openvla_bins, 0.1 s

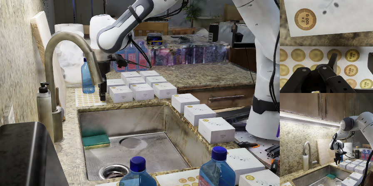R -162 16 1312, -1 95 33, 22 32 -92, 40. Camera 459, 0 -95 -32

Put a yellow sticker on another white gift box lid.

128 128 128 128 128 128 121
